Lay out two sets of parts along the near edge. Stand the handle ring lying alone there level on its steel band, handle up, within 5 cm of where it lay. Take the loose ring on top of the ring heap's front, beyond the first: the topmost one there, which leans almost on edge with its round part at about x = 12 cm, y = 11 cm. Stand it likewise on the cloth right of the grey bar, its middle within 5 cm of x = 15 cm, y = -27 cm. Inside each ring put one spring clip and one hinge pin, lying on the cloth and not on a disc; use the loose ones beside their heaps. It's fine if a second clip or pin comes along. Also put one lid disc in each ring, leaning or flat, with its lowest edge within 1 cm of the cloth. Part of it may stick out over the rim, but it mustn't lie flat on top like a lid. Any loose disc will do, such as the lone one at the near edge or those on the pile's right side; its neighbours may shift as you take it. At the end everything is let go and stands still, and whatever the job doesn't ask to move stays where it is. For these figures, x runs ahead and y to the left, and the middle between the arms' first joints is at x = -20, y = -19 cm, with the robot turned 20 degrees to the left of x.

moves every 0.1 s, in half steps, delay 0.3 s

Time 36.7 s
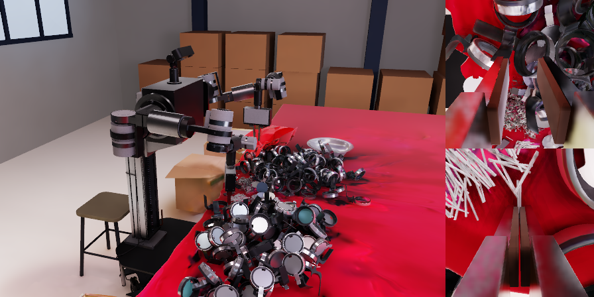C521 R508718651496600500502500400001e498618572 L546673741500600500594500467017e579604818

R496478501
R500478500
R500478500
R500478500
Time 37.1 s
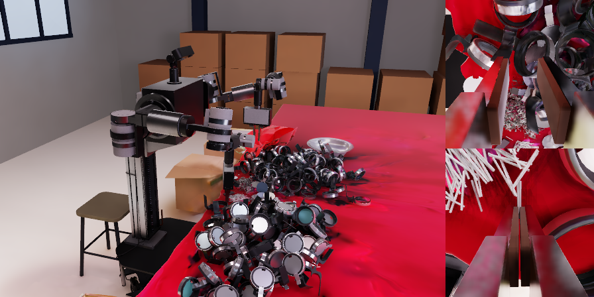C521 R507716651496600500502500400001e498616572 L546673741500600500594500467017e579604818

R502488499
hold
hold
hold
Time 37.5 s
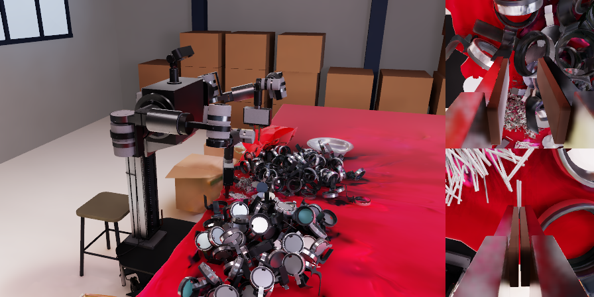C521 R506712651496600500502500400001e498613571 L546673741500600500594500467017e579604818

R494498494500510500500
R489498487499518498500
R487500481499520498500
R484498480499522498500
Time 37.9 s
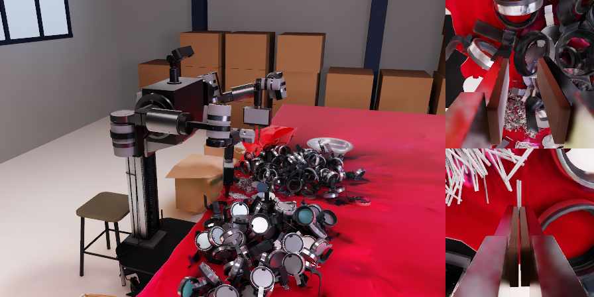C521 R506711650496600500500500400001e497613571 L546673741500600500594500467017e579604818

R484498480499524498500
R484500480501524497500
R485500482501524497500
R484498480499524498500
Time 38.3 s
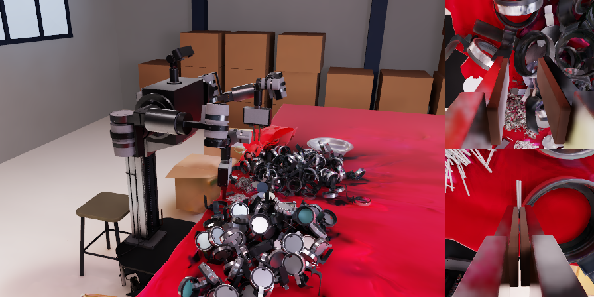C521 R503711647497600500484499401001e496612567 L546673741500600500594500467017e579604818

R487502481499522498500
R488506483499520498500
R492516488499512498500
R496522495
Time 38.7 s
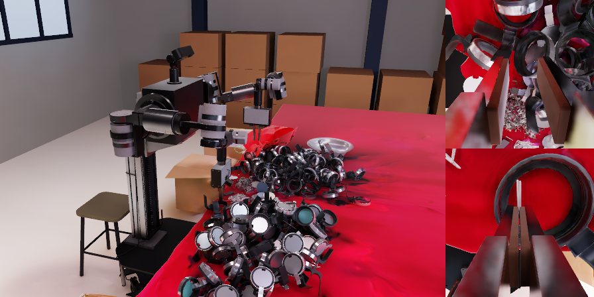C521 R500711643499600500466500406001e493611563 L546673741500600500594500467017e579604818

R497524499
R500524500
R500518500e505500507
R498512501e504496505
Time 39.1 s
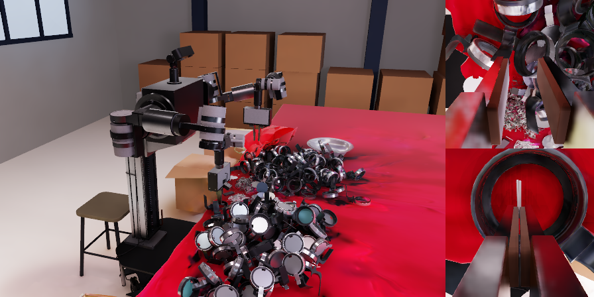C521 R498714641500600500459500409001e492612561 L546673741500600500594500467017e579604818

R499506498500502500509
R500502500500502500509
hold
hold
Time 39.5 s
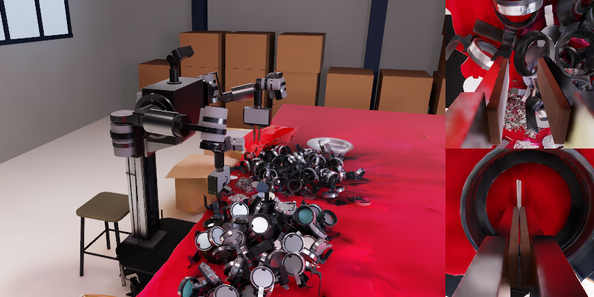C521 R498718641500600500459500409003e493613562 L546673741500600500594500467017e579604818

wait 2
R500490500
R500478500
R500474500
R500474500
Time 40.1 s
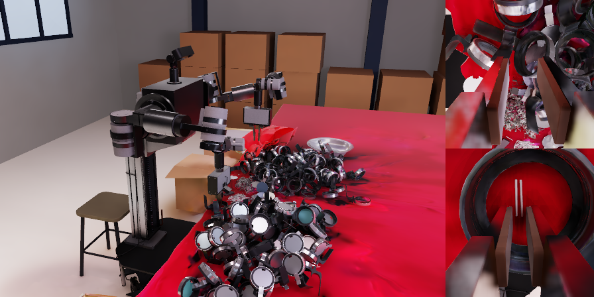C521 R498718641500600500458500409008e493613562 L546673741500600500594500467017e579604818

R500474500
R502472499
R502474499500500500508
R500476500500500500508
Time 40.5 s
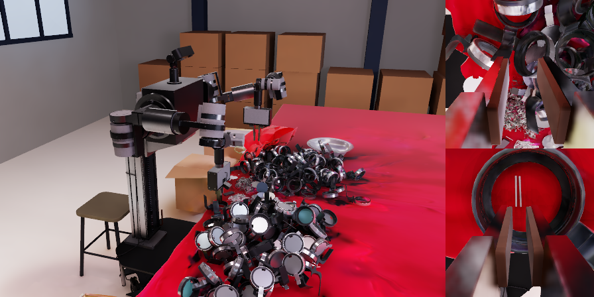C521 R498712641500600500458500409008e492609562 L546673741500600500594500467017e579604818

R500486500e499478503
Re499486504
hold
hold
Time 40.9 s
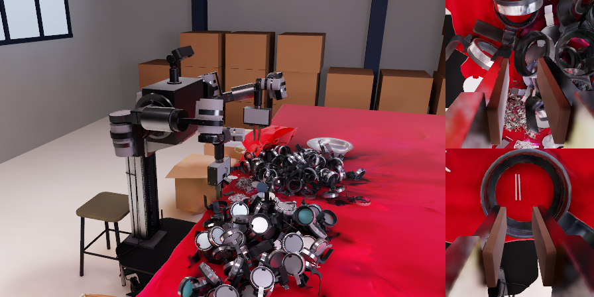C521 R498707641500600500458500409016e492606561 L546673741500600500594500467017e579604818

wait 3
R520502520499498498500e512518517
R567504576499500492500e541564562
R604502637500506489500e562616614
R600498674502514493500e557648649
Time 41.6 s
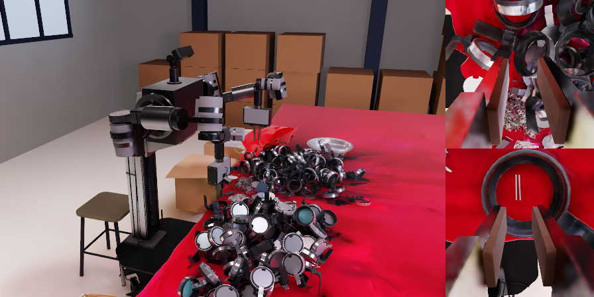C521 R499707641501600500458500409016e493607564 L546673741500600500594500467017e579604818

R567494676505522502500e535648664
R526494644507524513500e511622645
R501496587505516513500e499574594
R498500535502506506500e498526537
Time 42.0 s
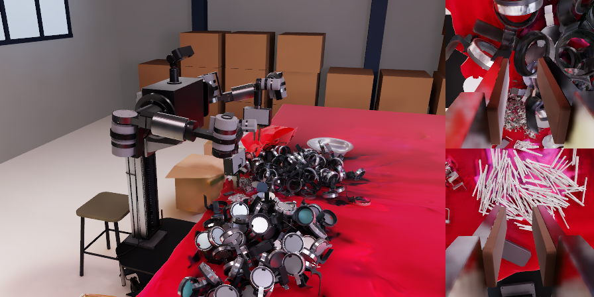C521 R520706670507600498451502413016e502629586 L546673741500600500594500467017e579604818

R498500507
R500500500
hold
hold
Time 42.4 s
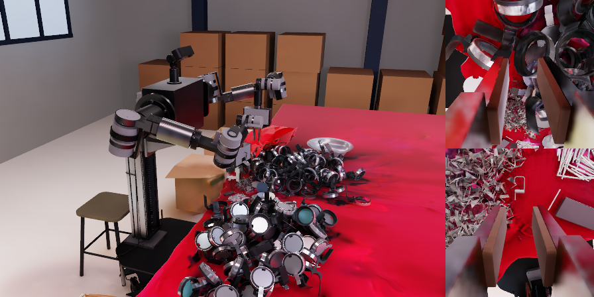C521 R522706685500600500443500418016e504644604 L546673741500600500594500467017e579604818

R499510498500500500495
R498518494500502500495
R499512496500502500493
R499512496500502500493
R498516494500502500495
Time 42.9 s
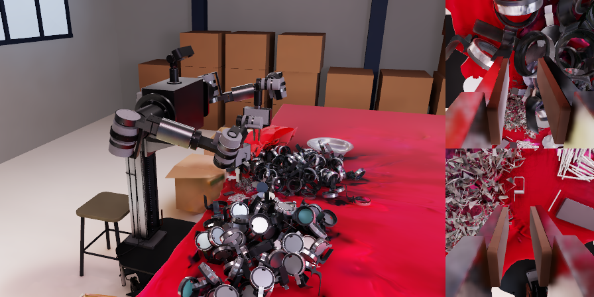C521 R522707685500600500443500418012e503644604 L546673741500600500594500467017e579604818

R499514496
R499514496
R499514496500502500500
R499512498
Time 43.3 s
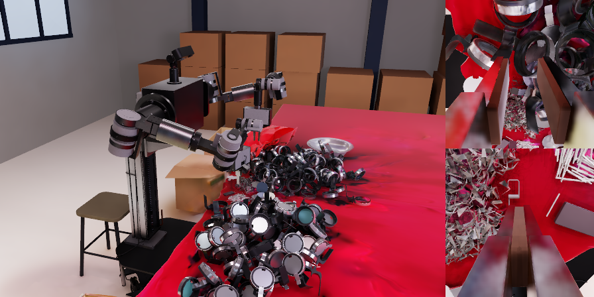C521 R521710684500600500442500419000e503646603 L546673741500600500594500467017e579604818

R499510498
R499510498
R499510498
R501510497501502502500
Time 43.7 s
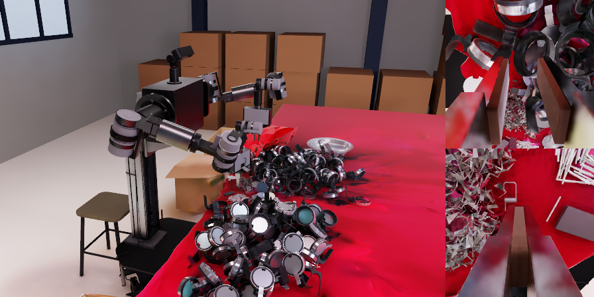C521 R521713684500600500441500419000e502648602 L546673741500600500594500467017e579604818

R502508499
R500506500
R500506500
R500506500
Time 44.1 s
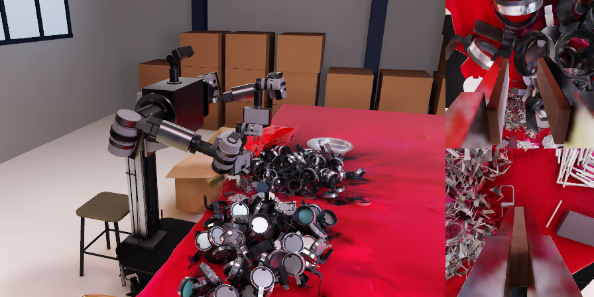C521 R521715683500600500441500420000e502649602 L546673741500600500594500467017e579604818

R500506500
R500506500
R500504500
R500504500
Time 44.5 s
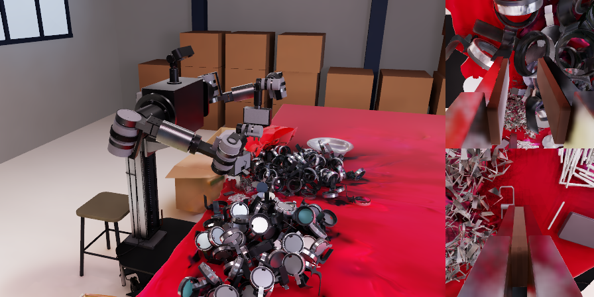C521 R521716683500600500440500420000e502650602 L546673741500600500594500467017e579604818

R500506500
R500506500
R500504500
hold
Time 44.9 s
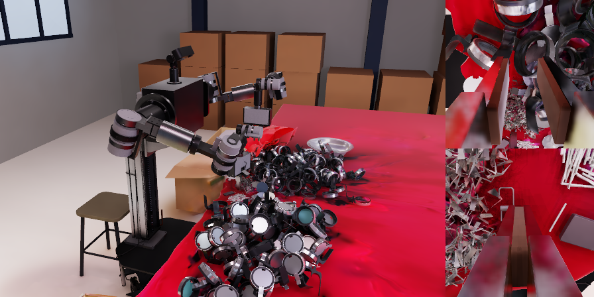C521 R521717683500600500440500420000e502650602 L546673741500600500594500467017e579604818

R500504500
R500506500
R500504500
hold
